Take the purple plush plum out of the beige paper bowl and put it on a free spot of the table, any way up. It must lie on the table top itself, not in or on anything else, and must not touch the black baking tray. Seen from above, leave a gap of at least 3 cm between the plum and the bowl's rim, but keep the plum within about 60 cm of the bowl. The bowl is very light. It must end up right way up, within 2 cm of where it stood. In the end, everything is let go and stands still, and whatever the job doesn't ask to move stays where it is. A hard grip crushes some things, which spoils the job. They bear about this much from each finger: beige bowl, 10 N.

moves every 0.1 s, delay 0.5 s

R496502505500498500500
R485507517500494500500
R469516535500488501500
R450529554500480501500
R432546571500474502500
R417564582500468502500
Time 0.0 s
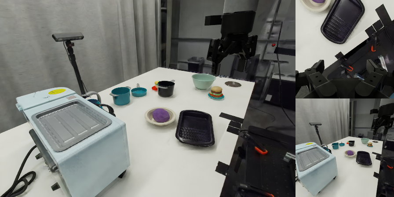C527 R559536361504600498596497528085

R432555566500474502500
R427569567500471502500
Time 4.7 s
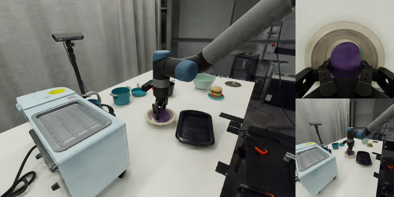C527 R512601405501600500549500587052

R493476471
R495484481
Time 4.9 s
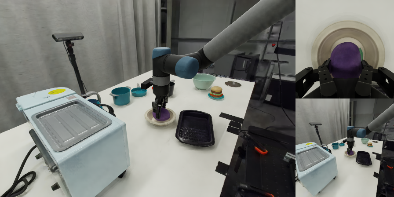C527 R511596401501600500549500587052

R497490489
R498494494
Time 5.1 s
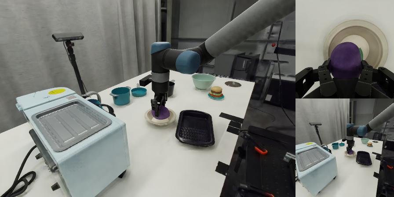C527 R509591395501600500549500587052

R499496496
R499497497
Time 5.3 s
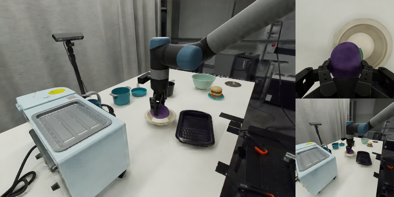C527 R508588392501600500549500587052

R499497498
R499498499
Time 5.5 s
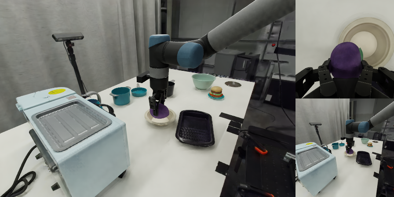C527 R508587390501600500549500587052

hold
hold
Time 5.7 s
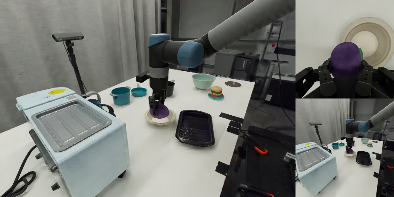C527 R508586390501600500549500587052

hold
hold
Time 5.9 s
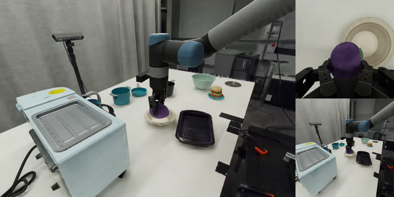C527 R508586389500600500549500587052

R490517475
R478548426
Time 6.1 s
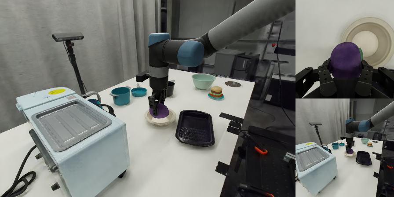C527 R508586389500600500549500587052

R475564400
R480557411
R488541435
R495525463
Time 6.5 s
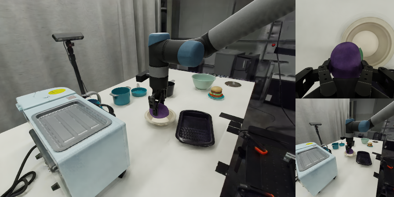C527 R508586389500600500549500587052

R498514481
R500508491
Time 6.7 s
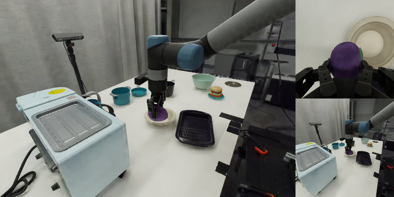C527 R504591380500600500549500587052

R501505496
R501503498
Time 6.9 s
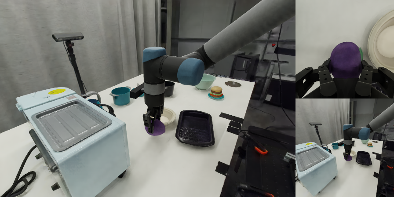C527 R502599367500600500549500587052

R501502500
hold
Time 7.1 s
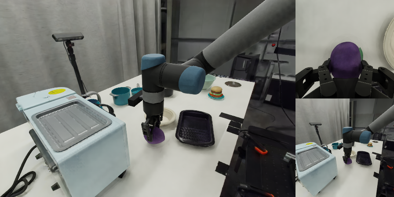C527 R501600365500600500549500587052

hold
hold
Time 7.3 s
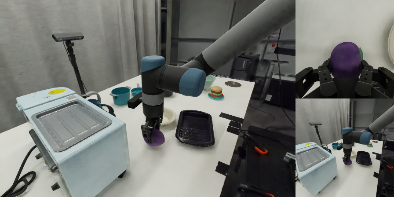C527 R501601364500600500549500587052

R500501501
R500504501
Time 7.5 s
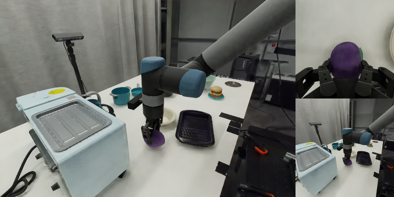C527 R501602364500600500549500587052

R500505501
R500507501
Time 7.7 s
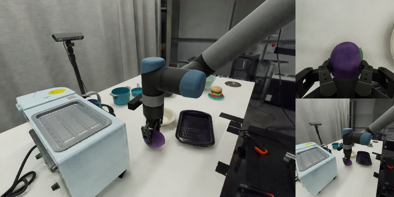C527 R501602364500600500549500587052

R500506501500500500534
R500504501500500500534
R500502501500500500534
R500501500500500500534
R500487500500500500527
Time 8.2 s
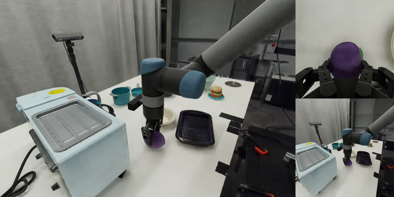C527 R501603364500600500549500587052

R500474500500500500513
R500456500
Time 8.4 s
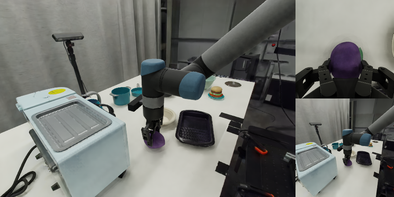C527 R501604364500600500549500587052

R499441501
R499441501
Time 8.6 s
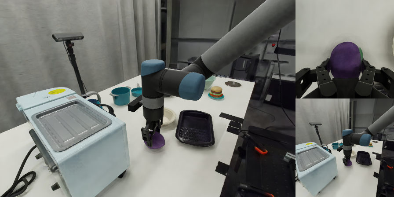C527 R501604364501600500549500587078

R499444501
R499459501
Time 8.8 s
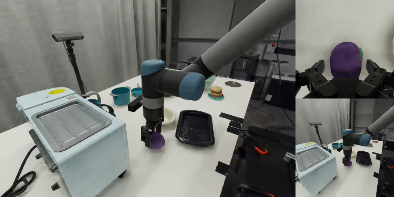C527 R502603364501600500549500587085

R499472500
R499482500
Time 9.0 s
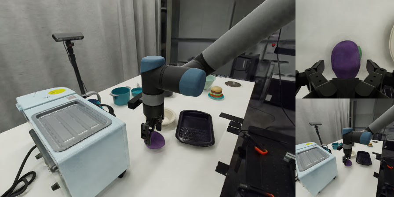C527 R502598364501600500549500587085

R499489500
R499493501
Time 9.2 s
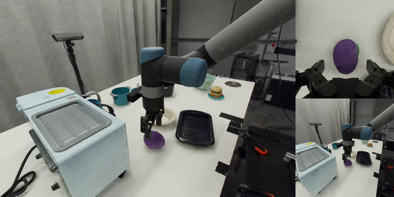C527 R502590364501600500549500587085

R499494501
R499495501
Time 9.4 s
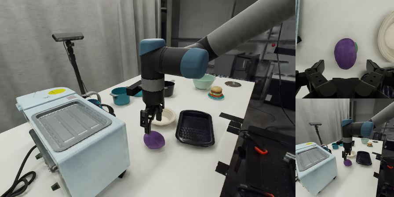C527 R502587364501600500549500587085

R499497500
hold
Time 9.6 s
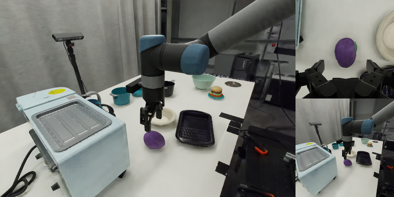C527 R502585364501600500549500587085

hold
hold
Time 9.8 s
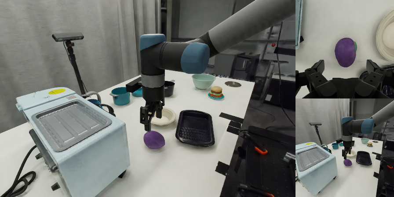C527 R502585364501600500549500587085

hold
hold
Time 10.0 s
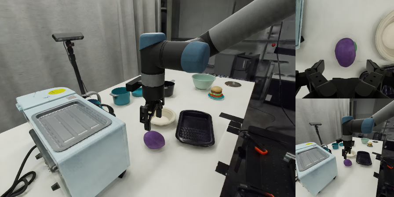C527 R501584364501600500549500587085

hold
hold
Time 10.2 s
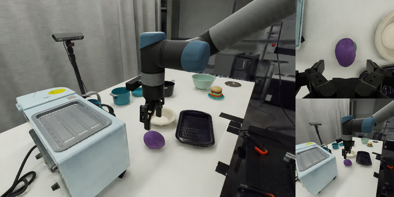C527 R501584364500600500549500587085

hold
hold
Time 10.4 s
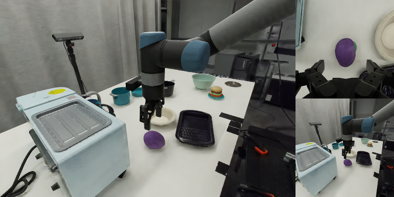C527 R501584364500600500549500587085

hold
hold
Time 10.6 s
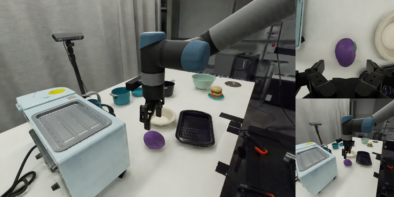C527 R501584364500600500549500587085

hold
hold
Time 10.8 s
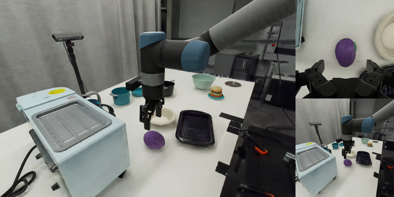C527 R501584364500600500549500587085

hold
hold
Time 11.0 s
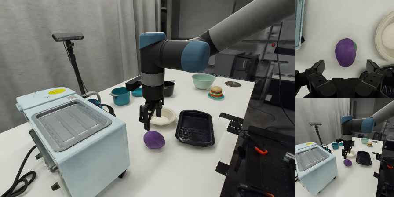C527 R501584364500600500549500587085

done
